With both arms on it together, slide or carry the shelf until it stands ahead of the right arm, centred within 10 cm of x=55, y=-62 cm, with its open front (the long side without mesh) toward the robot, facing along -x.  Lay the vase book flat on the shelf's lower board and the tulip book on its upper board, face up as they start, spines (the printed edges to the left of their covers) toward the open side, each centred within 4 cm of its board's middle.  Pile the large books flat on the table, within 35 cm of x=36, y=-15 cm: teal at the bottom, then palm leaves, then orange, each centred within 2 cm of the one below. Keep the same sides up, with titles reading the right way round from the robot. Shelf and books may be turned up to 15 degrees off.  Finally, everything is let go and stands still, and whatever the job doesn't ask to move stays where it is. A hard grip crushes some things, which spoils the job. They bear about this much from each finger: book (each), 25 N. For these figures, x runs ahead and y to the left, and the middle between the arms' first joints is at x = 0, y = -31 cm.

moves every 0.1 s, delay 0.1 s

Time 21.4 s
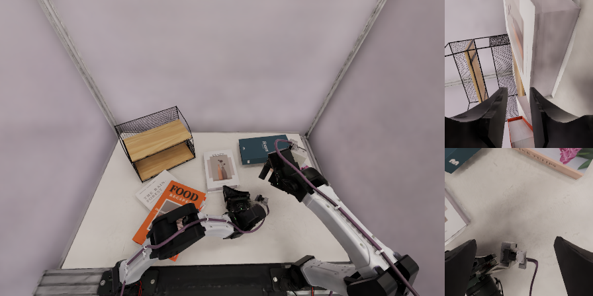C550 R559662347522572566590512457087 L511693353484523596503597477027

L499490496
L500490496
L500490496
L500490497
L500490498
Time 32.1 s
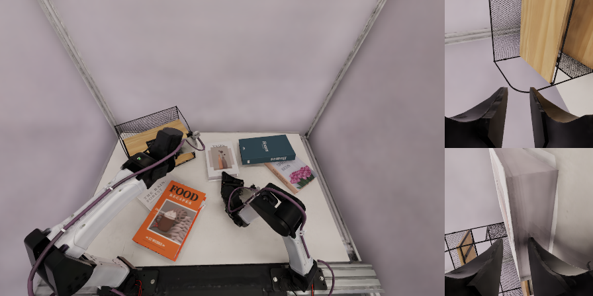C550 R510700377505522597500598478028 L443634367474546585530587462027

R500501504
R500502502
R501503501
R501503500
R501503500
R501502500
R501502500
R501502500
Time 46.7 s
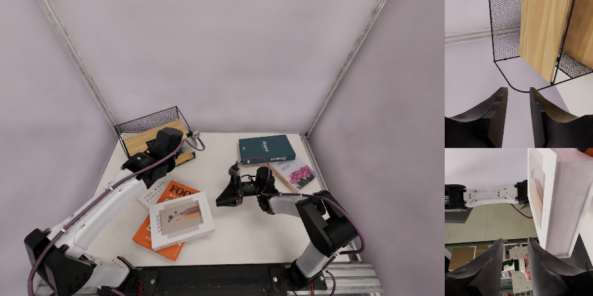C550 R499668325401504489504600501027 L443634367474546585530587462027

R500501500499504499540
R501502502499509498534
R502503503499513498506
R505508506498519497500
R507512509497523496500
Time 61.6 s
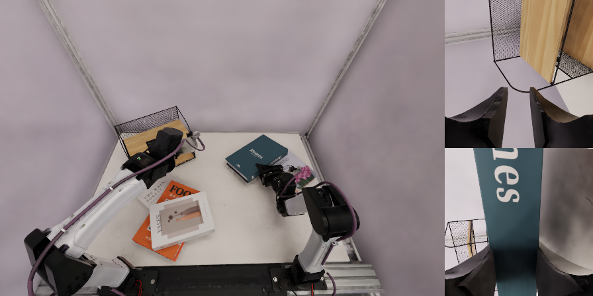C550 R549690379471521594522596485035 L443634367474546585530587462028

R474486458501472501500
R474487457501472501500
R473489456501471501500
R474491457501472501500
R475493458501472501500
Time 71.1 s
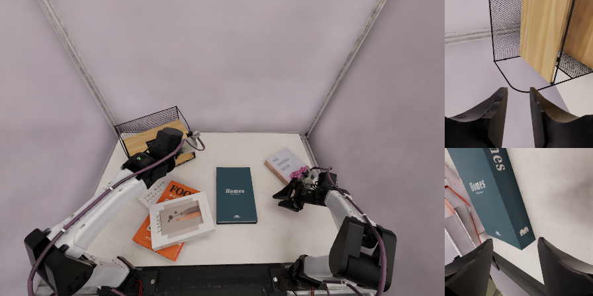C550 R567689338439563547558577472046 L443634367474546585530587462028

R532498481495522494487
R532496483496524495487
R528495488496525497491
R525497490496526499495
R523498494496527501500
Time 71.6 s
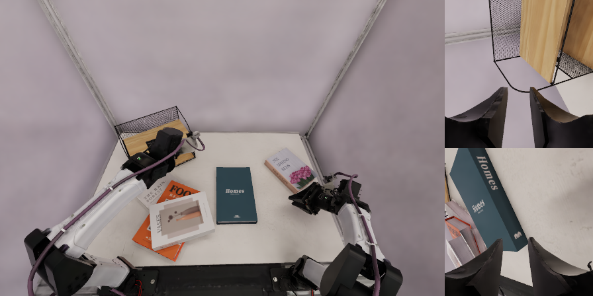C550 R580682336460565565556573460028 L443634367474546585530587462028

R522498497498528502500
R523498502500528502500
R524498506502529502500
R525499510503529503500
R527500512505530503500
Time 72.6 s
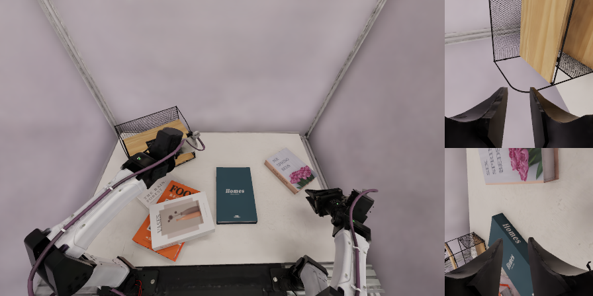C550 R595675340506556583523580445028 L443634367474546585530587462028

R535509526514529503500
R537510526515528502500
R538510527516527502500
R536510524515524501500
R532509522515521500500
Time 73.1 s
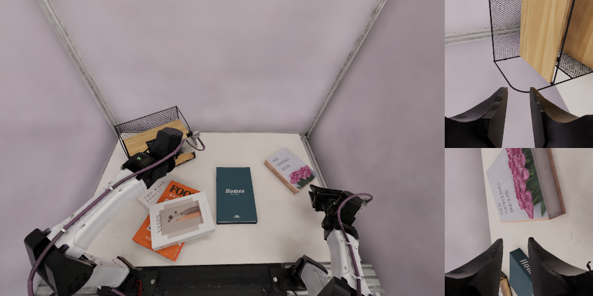C550 R604681348526547584505586450028 L443634367474546585530587462028

R529505519515519499500
R527505517515517499500
R524505514513515499500
R522505512512514499500
R519504510512512499500
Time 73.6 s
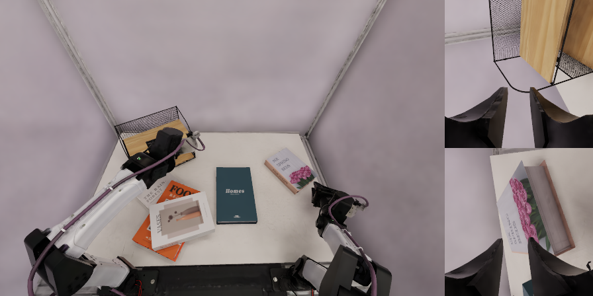C550 R612685354539539583497591459028 L443634367474546585530587462028

R516505509511511499500
R515506507510511499500
R514506507510510499500
R514506506510510499500
R514507505509510500500
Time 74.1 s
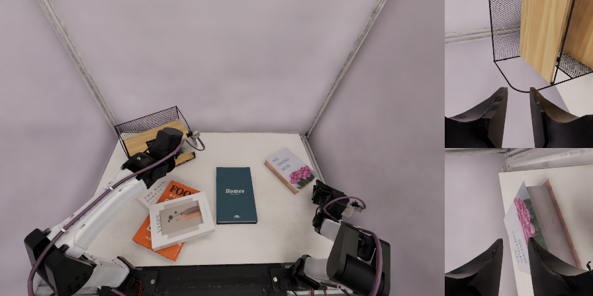C550 R617688359546534582493594466028 L443634367474546585530587462028

R513507504509510500500
R512506504509509499500
R512506504509509499500
R512505504509508499500
R511503504509508499500
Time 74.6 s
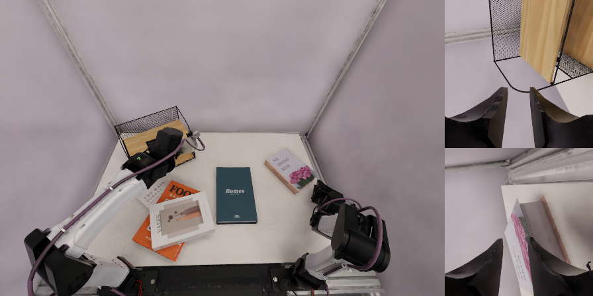C550 R621694361551531580489595470028 L443634367474546585530587462028

R511500504509508499500
R510497504509507499500
R510495504509507498500
R510495505509506498500
R508494505508506498500
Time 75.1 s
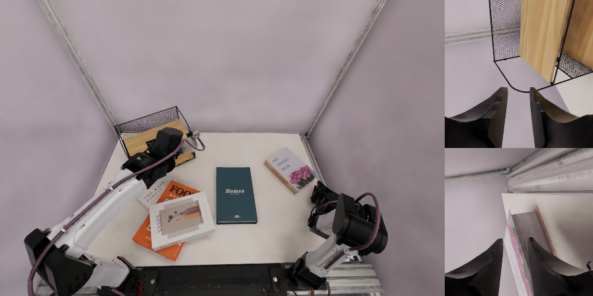C550 R624697362555529579488596474028 L443634367474546585530587462028

R508494505508505498500
R509494504508506498500
R507495504507505499500
R506495502506505499500
R504493501506504499500
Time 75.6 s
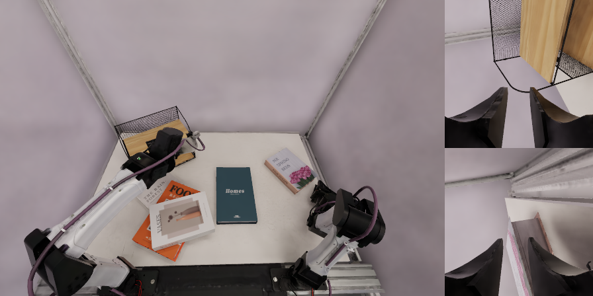C550 R625698363556526578487596477028 L443634367474546585530587462028

R504493501505504499500
R503494501505503499500
R503496500504503499500
R502496500504503499500
R501496500503502499500
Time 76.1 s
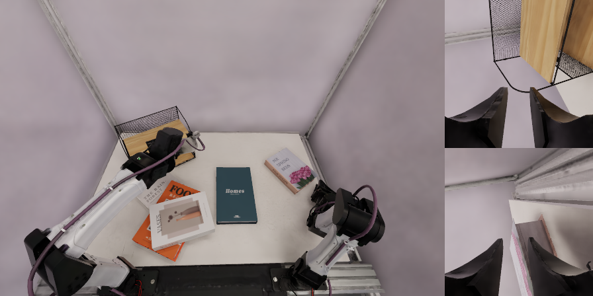C550 R626697364558524578487597480028 L443634367474546585530587462028

R500496500
hold
hold
R499503499
R499504499
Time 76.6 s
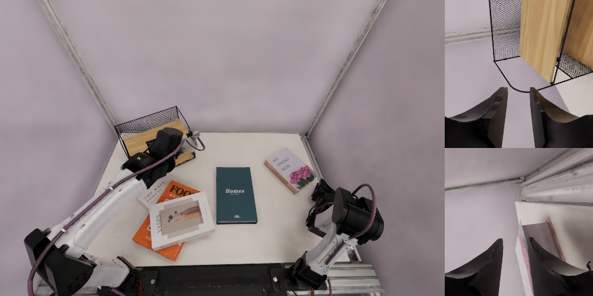C550 R627695364559521578488598483028 L443634367474546585530587462028

R499504499
R499504499
R499503499
R499503499
R498505500
R498506502
R496510505
R494511509
R494506513
R495500515
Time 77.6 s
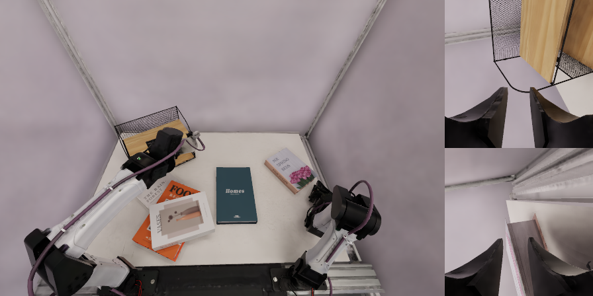C550 R624702365558526578486597478028 L443634367474546585530587462028

R499491514504501498500
R501489513505501498500
R501491511504501499500
R500492511503501499500
R499493510503501499500
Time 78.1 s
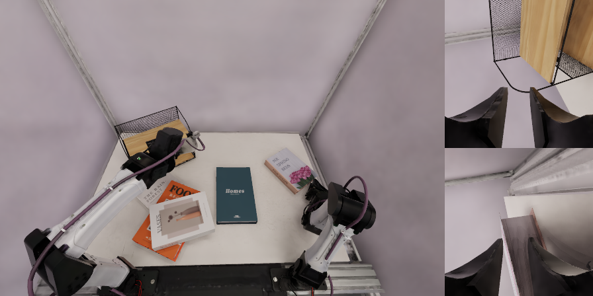C550 R622702368557524578487597480028 L443634367474546585530587462028

R499494509
R500495508
R502495507
R503495506
R503496504
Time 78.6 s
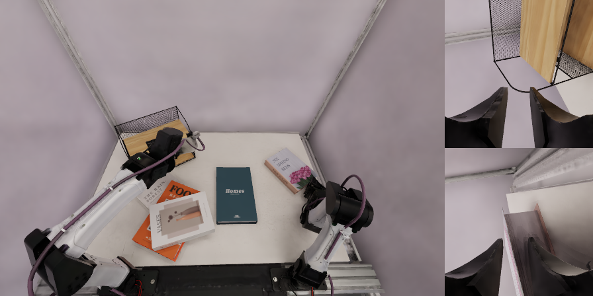C550 R621701370557523579488597481028 L443634367474546585530587462028

R503497503
R503498503
R503498503
R502498503
R501499502
hold
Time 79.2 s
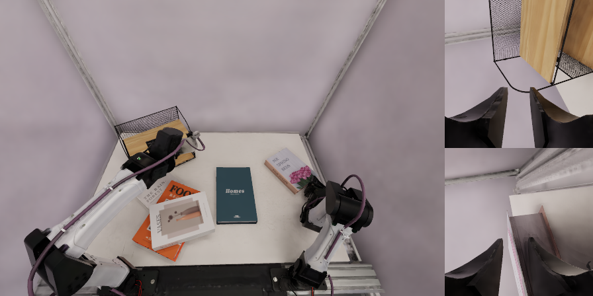C550 R621700371558521578488598482028 L443634367474546585530587462028

hold
hold
hold
hold
hold
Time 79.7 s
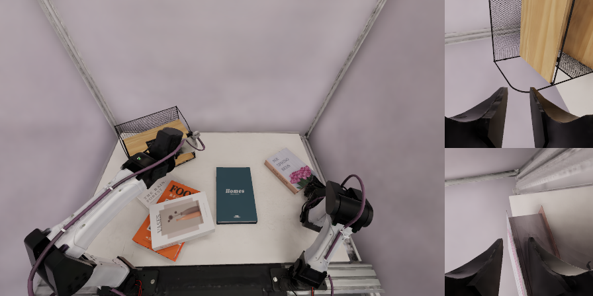C550 R621700371558522578488598482028 L443634367474546585530587462028

hold
R500499500500500500493
R500499500500500500493
R500499500500500500486
R500499500500500500487
R500498500500500500488
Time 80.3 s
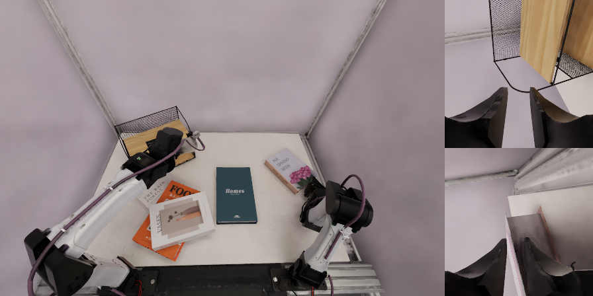C550 R621701371558523578487597481012 L443634367474546585530587462028

R500497500501500499493
R500498500501500499495
hold
hold
hold
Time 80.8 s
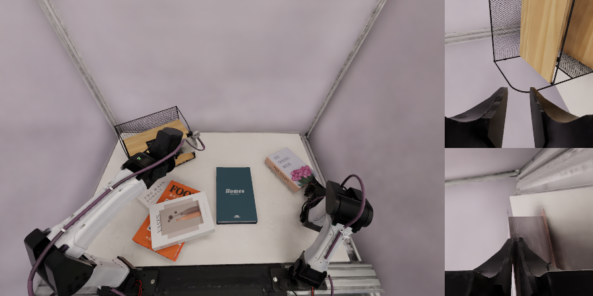C550 R622700371559522578488598482006 L443634367474546585530587462028

hold
R499501499499500500505
hold
R500500499
R500499499
R502492502501500499500
R504486504502500497500
R503477504504500496500
R503467504506500494500
R502459503508501493500
R501455502510501493500
R499456500509501493500
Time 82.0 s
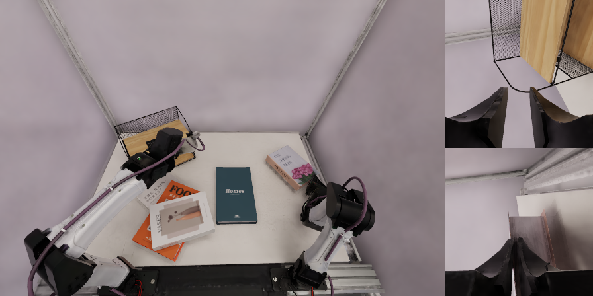C550 R622693372559516579492599486005 L443634367474546585530587462028

R499460498509501494500
R499467497507501495500
R499475496505501496500
R499484496503501497500
R500489496502501498500
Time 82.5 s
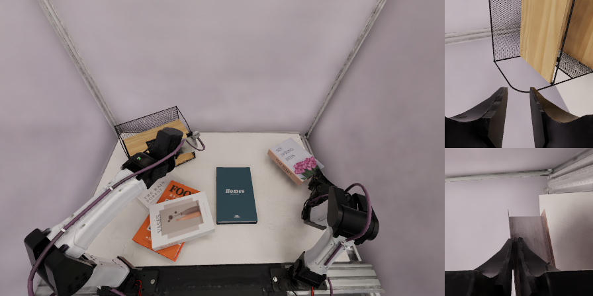C550 R621683373560507579497600494005 L443634367474546585530587462028

R500491496
R500492496
R500492496
R500492497
R500492497
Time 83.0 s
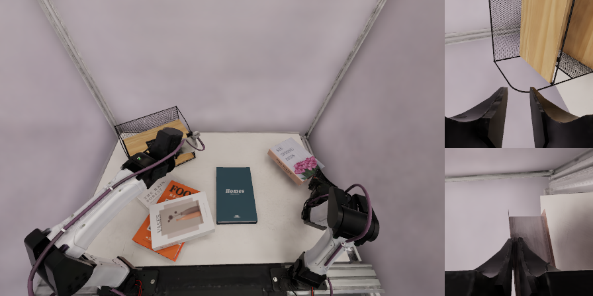C550 R621682372561506579498600494005 L443634367474546585530587462028

R500494499
R500498499
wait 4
R498499503500498500500
R496497506500496500500
R489495515501491500500
R482493523501486500500
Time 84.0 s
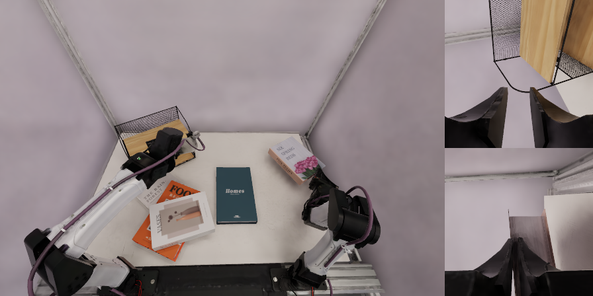C550 R621681372561506579498600494005 L443634367474546585530587462028

R473490533502480500500
R467487541502476500500
R462488543502473500500
R459494542501472500500
R457499538500471500500
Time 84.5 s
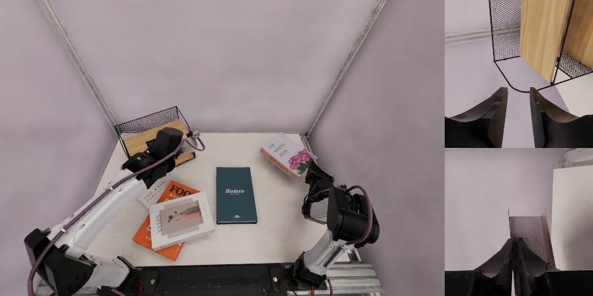C550 R611676382542502591499600498005 L443634367474546585530587462028

R456504536499471501500
R455503532499471501500
R455501530499471500500
R454500527500471500500
R454501525500471500500
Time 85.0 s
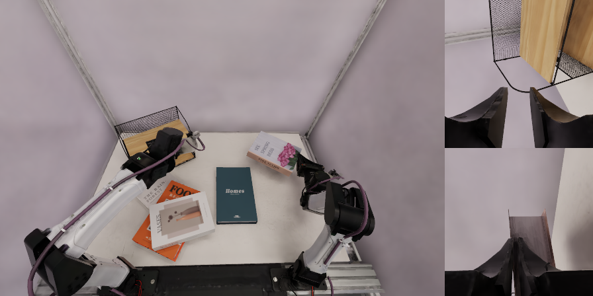C550 R597675392513502599500600498005 L443634367474546585530587462028

R454503521500471500500
R454504518499470500500
R454503515499470500500
R454503512499470500500
R455503509499470500500
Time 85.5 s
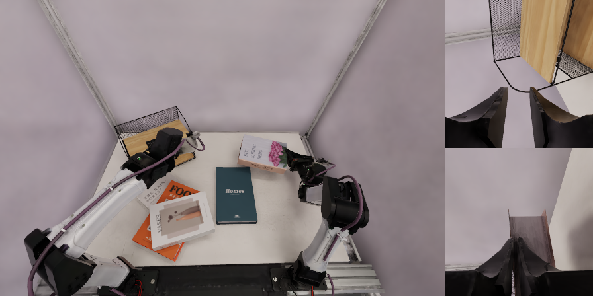C550 R582674397482501598500600499005 L443634367474546585530587462028

R455505507499470500500
R457507504499471500500
R458507501499471500500
R459508498499471501500
R461508496499471500500
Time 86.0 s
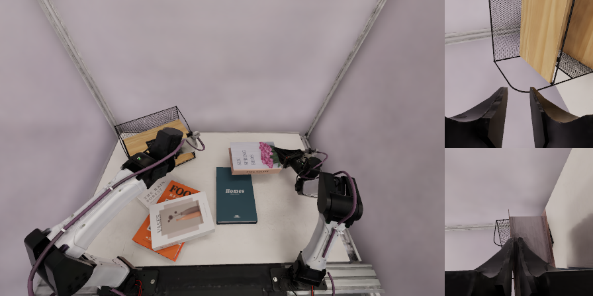C550 R568674398453500588500600500005 L443634367474546585530587462028

R463508494499471500500
R464509492498471500500
R466510489498470500500
R468512488498470500500
R470515485498470500500
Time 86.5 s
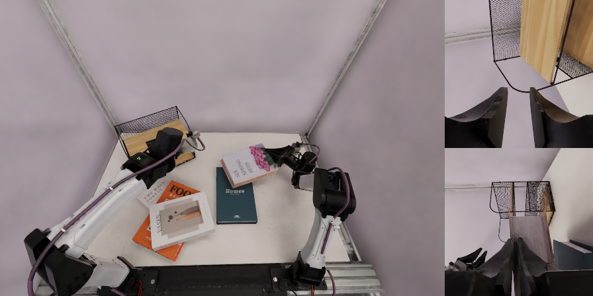C550 R556674395429498570501600503005 L443634367474546585530587462028

R472516484497471500500
R475520483496473500500
R478522484496475499500
R484525488495480497500
R489527491494486496500
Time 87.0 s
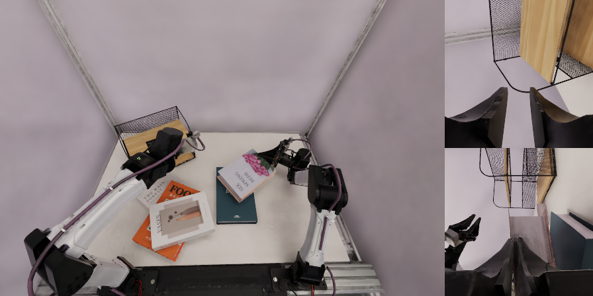C550 R547679390412499548501600504005 L443634367474546585530587462028

R493526494493490495500
R496524497493493496500
R497520498493494497500
R498517498494495497500
R499516497494496496500
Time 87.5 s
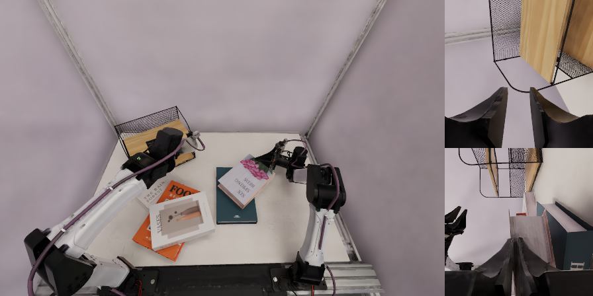C550 R546685389410507543508600500005 L443634367474546585530587462028

R499515497494496497500
R500511498495496497500
R501507499496497498500
R500504500497497498500
R500502500498497499500
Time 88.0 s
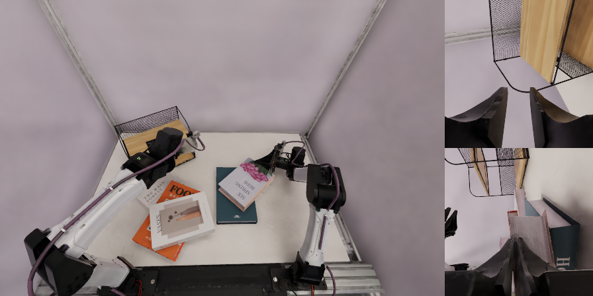C550 R546690388410513541512599496005 L443634367474546585530587462028

hold
hold
hold
R500498500
hold
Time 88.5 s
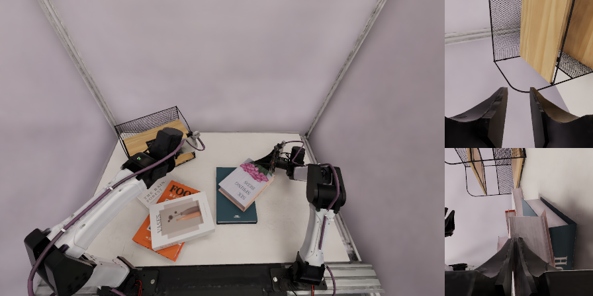C550 R546690388410514540513599496005 L443634367474546585530587462028

hold
R500499498
R500499498
R500499498
hold
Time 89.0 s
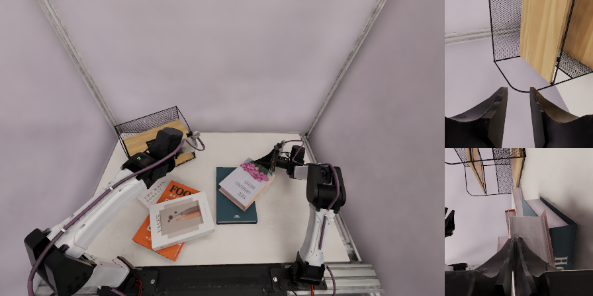C550 R546690388409514540513599495005 L443634367474546585530587462028

hold
hold
hold
hold
hold
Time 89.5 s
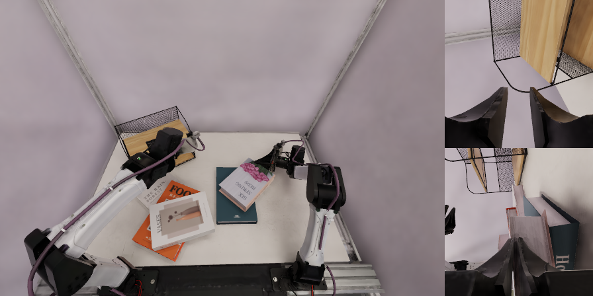C550 R546690388409514539513599496005 L443634367474546585530587462028

R500501501500501500523
R500501501500501500523
R500501501500501500518
hold
R500502500
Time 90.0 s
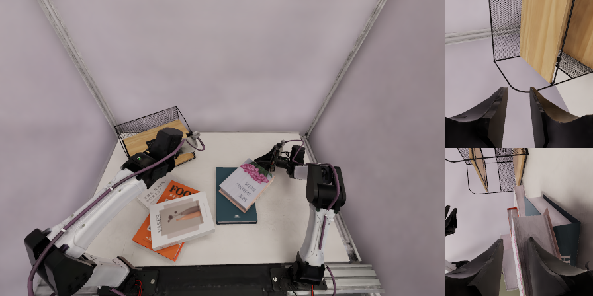C550 R546689388409513539512599495027 L443634367474546585530587462028

R500503500
R500503500
R501503500
R502503501
R508503506
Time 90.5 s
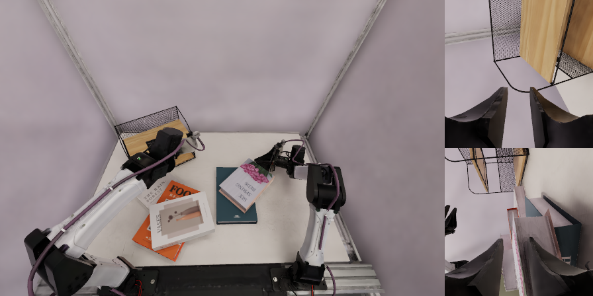C550 R546689388409513539512599496027 L443634367474546585530587462028

R513503512
R516498516
R518492516
R514481509
R509474505
R504476500
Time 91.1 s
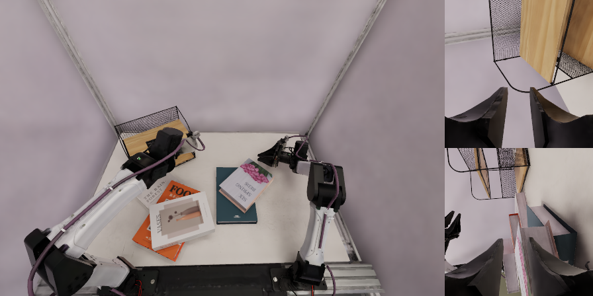C550 R551686395410514541513599495027 L443634367474546585530587462028

R502475498
R502478497
R502479497
R502478498504498500500
R502478499505498499500
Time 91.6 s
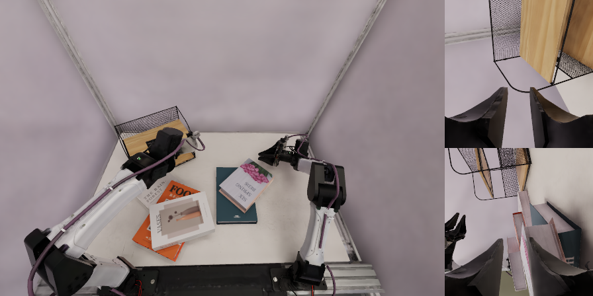C550 R551686395409515539512599490027 L443634367474546585530587462028

R502477499506499499500
R502479499505499499500
R501484498504499500500
R500493499
R500502500
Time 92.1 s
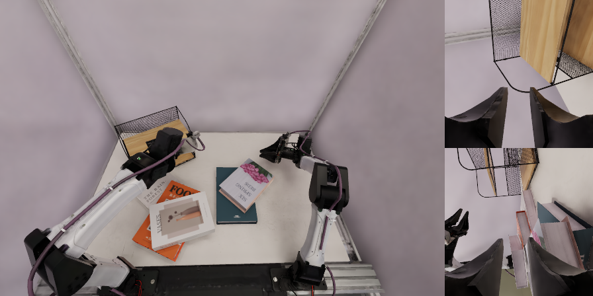C550 R552678395409513539513599496027 L443634367474546585530587462028

R500506500
R500506501
R500506501
R500506501
R500506501
R500506501
R500506501
R500506501
R500506501
R500505500
R500503500
R499501500
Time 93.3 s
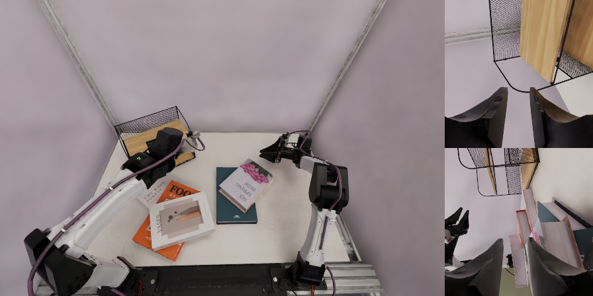C550 R552680395409513538512599495027 L443634367474546585530587462028

hold
hold
hold
hold
R500501500501501498500 L500500500501500499500
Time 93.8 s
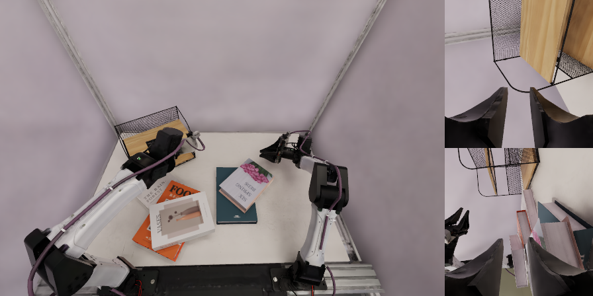C550 R552679395409513539512599496027 L443634367474546585530587462028

R500501500502502497500 L500500500502499498500
R498501500505504493500 L499501499505497494500
R496500500508506490500 L498502499507495490500
R489497499512508486500 L495505497511493486500
R482489498516509482500 L492502495515490482500
R471477499521509479500 L488502493518489479500
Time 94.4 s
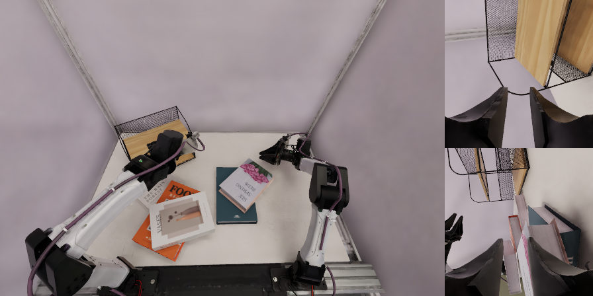C550 R551684394412519544520598497027 L443638367474544586537587466028

R465471501524509477500 L486501494519487477500
R461471503525510477500 L484503494520487477500
R461475504524512478500 L483505494520487477500
R474482505518510483500 L487502496516490482500
R475483506517511484500 L486501496516490482500
